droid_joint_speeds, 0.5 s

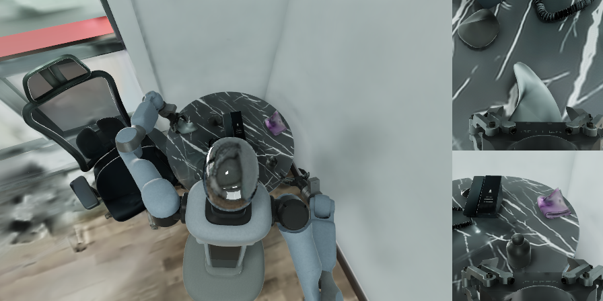R joints -118 70 70 136 26 -29 -31, 298 -321 153, 78 25 -58, 29 -96 -1, 103. L joints -13 -53 59 -39 -16 -20 69, 623 284 34, 5 -40 -92, -96 24 -16, 95. Camera -193 11 1282, 47 0 -88, 3 -100 1

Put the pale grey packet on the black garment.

[0.00, 0.00, 0.00, 0.00, 0.00, 0.00, 0.00, 0.00, 0.00, 0.01, 0.00, -0.01, 0.00, 0.00, -0.01, 0.71]
